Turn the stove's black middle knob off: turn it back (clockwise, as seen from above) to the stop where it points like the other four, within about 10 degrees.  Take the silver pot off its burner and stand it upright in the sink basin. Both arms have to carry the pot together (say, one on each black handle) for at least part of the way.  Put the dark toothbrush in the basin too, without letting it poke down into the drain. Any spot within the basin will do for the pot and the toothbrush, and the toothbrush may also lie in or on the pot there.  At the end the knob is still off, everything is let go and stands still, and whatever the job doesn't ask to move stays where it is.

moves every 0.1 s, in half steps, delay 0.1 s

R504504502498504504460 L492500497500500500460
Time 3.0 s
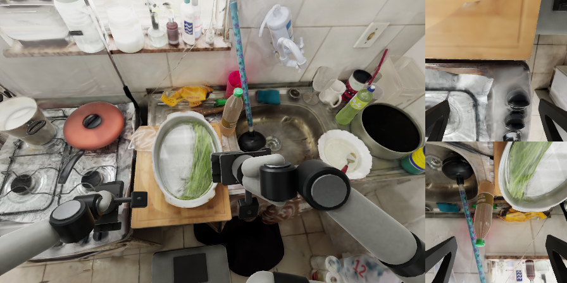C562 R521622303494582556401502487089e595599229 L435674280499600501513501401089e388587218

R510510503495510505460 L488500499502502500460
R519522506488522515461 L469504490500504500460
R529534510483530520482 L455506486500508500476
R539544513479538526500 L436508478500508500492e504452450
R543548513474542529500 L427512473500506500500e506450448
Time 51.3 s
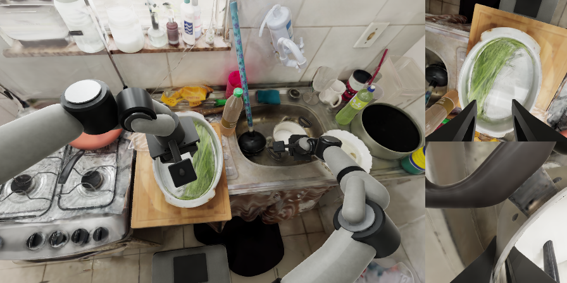C562 R593698343498599516496484599006e578602261 L489618301520598495408517464034e414561242

R500504496
R500502498
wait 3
R496508498500504502495
R495512495500508502495
R493516495500512500495
R493514495500512500495e486490512
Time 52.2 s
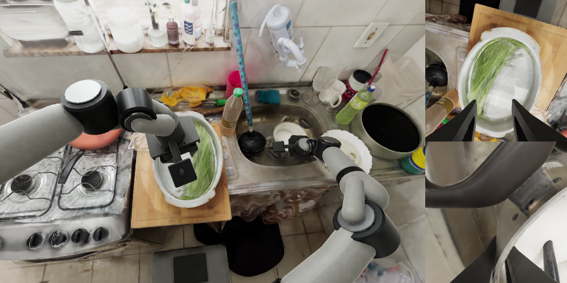C562 R593699343499599516500484599006e578602261 L489618301520598495408517464034e414561242

R492512499500510500495e484490516
R492506501500508500495
R491504509502510500495
R493508505502510500495
R498512502
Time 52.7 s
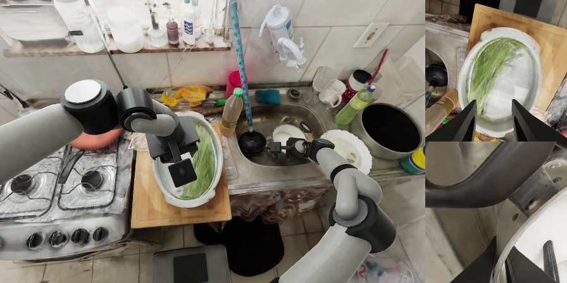C562 R592702342499599516509484598006e576601263 L489618301520598495408517464034e414561242

R500514498e489504511
R500520496e478502517
R500500500500500500495
R500500500
R504500500
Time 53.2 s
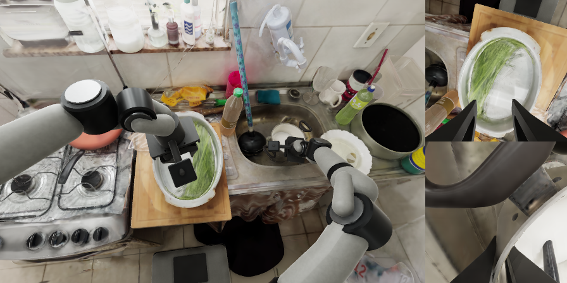C562 R591702344500598518510482598006e575601264 L489618301520598495408517464034e414561242

hold
hold
R502502500
R502506500
R502506498500500498533
R500504498500500498533
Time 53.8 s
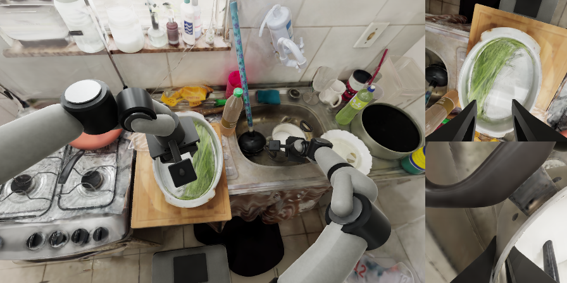C562 R591702345499598519511481598009e574602264 L489618301520598495408517464034e414561242

R500512486496500500525
R501538464488500500506
R501544460488500500500
R500536468490500501500
R502520480494500499500
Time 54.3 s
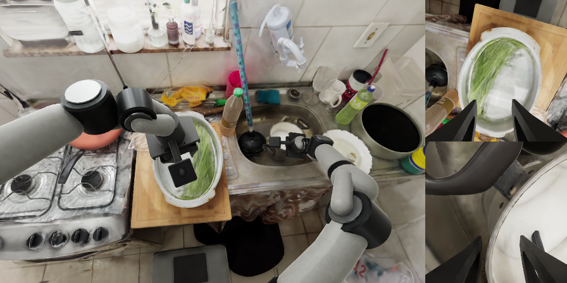C562 R591700347500598522510478597038e574600264 L489618301520598495408517464034e414561242

R500498486
R499484490
R503450494
R507422495
R501400490
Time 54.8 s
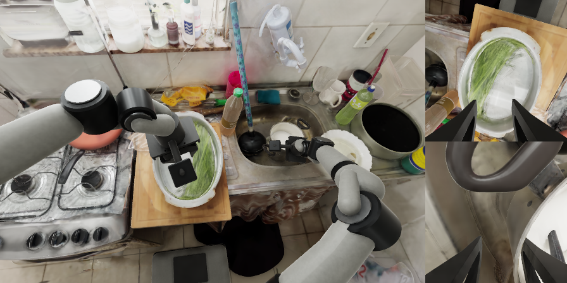C562 R591697342500598518509482598038e575595263 L489618301520598495408517464034e414561242

R496392485
R491392479
R487394476
R485412478
R486428484e505446462
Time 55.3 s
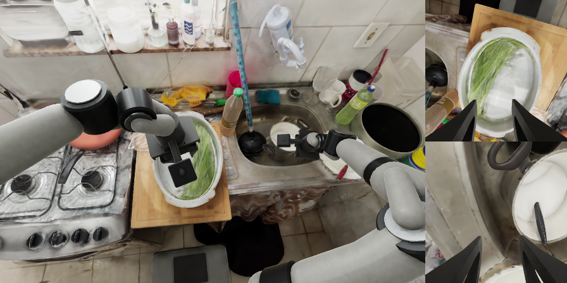C562 R589674335500598518510482598038e577573255 L489618301520598495408517464034e414561242

R489454489e506470470
R493474491
R499486496
R500498496
hold
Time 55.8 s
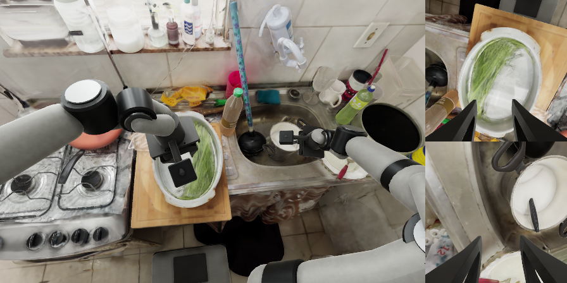C562 R588665333500598519510481598038e577566250 L489618301520598495408517464034e414561242

hold
hold
hold
hold
hold
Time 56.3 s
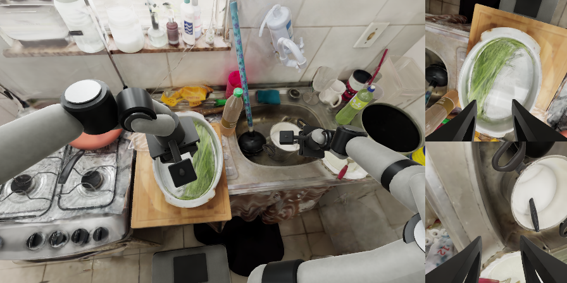C562 R588665333500598519510481598038e577566250 L489618301520598495408517464034e414561242

hold
hold
hold
hold
hold
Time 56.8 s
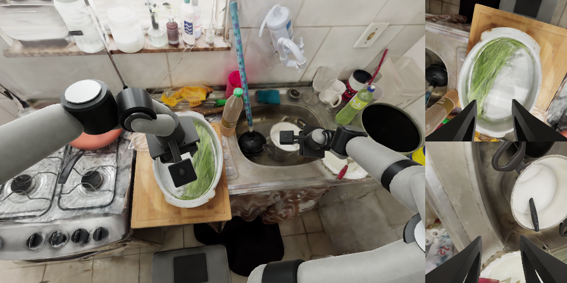C562 R588665333500598519510481598038e577566250 L489618301520598495408517464034e414561242

hold
hold
hold
hold
hold
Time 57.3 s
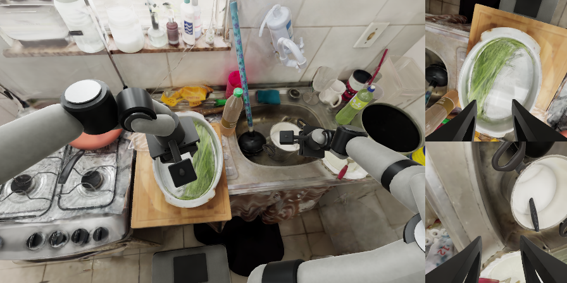C562 R588665333500598519510481598038e577566250 L489618301520598495408517464034e414561242

done
